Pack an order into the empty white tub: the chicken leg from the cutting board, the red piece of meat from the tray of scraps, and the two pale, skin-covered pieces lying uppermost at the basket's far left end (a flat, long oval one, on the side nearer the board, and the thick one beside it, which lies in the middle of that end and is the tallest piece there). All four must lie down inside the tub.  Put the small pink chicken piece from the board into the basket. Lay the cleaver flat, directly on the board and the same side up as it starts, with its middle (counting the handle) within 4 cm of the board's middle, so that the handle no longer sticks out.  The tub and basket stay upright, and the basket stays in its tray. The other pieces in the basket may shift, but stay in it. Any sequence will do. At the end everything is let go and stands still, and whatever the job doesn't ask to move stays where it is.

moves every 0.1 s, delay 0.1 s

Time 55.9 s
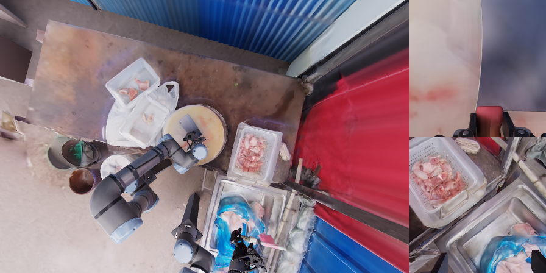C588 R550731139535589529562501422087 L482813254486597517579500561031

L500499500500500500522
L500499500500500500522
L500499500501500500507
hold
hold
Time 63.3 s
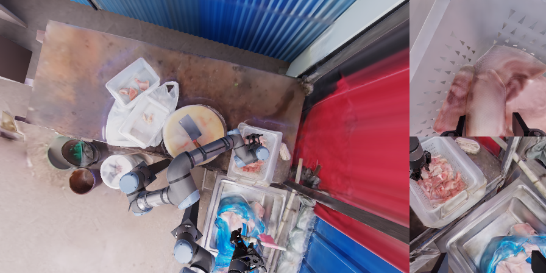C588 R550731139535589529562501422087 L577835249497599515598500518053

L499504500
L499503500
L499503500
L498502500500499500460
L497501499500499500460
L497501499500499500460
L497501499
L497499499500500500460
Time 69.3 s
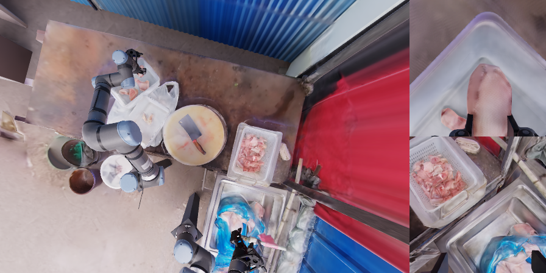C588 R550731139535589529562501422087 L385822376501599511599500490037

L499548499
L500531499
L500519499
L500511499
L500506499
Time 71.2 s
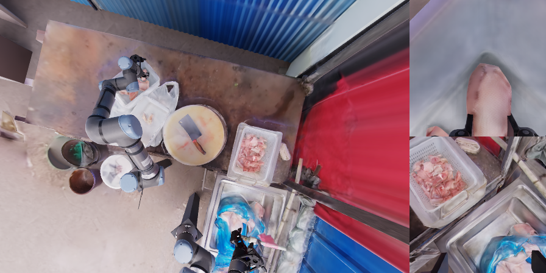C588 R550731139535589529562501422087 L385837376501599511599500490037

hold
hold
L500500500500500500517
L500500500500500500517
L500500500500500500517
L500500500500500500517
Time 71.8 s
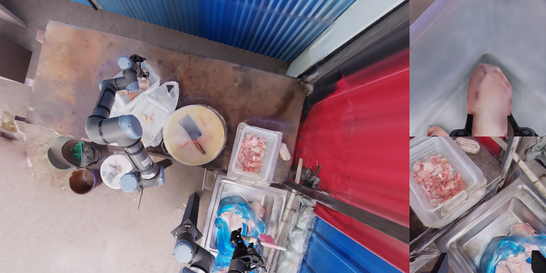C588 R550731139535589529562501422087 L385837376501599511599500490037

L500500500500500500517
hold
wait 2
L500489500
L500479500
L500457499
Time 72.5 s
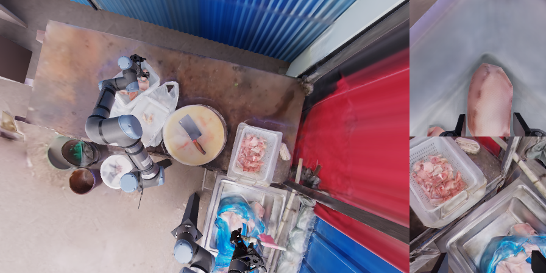C588 R550731139535589529562501422087 L385836376501599511599500490054

L500439499499500500500
L500420499496500500500
L500407499493500500500
L500403498491500501500
L500402498491500501500
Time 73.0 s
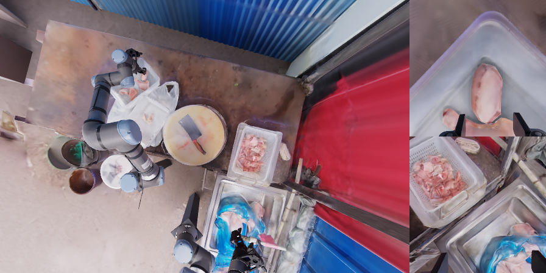C588 R550731139535589529562501422087 L385817376501600508599500490054

L501415498492500501500
L501429498494500501500
L501451498496500500500
L501470498
L500484498
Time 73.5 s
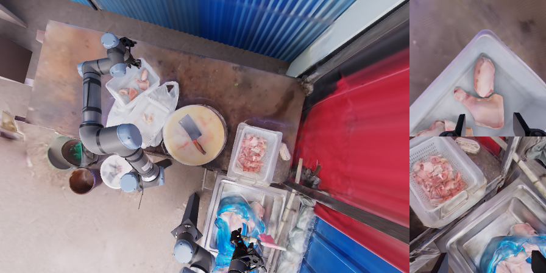C588 R550731139535589529562501422087 L385793376500600501599500490054

L500492499
L500496499
hold
hold
hold
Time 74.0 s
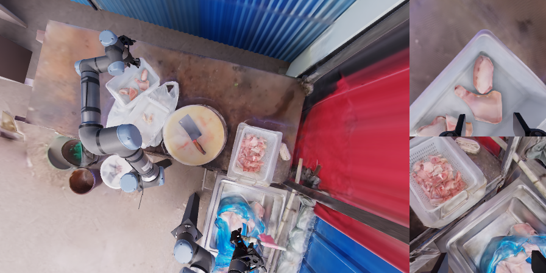C588 R550731139535589529562501422087 L385790376500600500599500490054

hold
hold
hold
hold
hold
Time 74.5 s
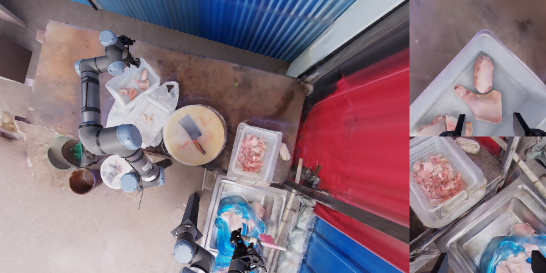C588 R550731139535589529562501422087 L385790375500600500599500490054

hold
hold
hold
hold
hold
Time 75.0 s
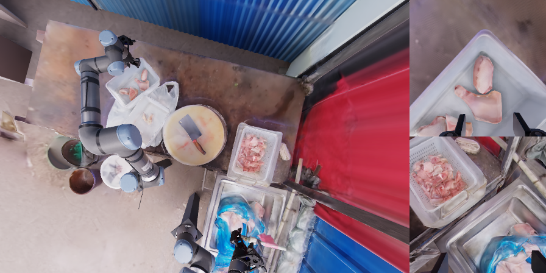C588 R550731139535589529562501422087 L385790376500600500599500490054

hold
hold
hold
hold
hold
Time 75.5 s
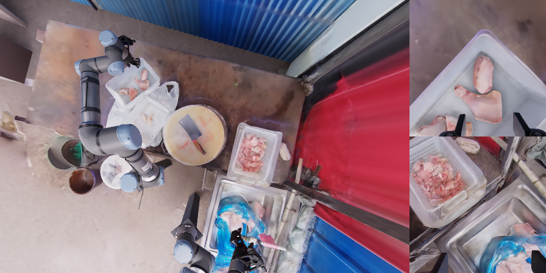C588 R550731139535589529562501422087 L385790376500600500599500490054

done
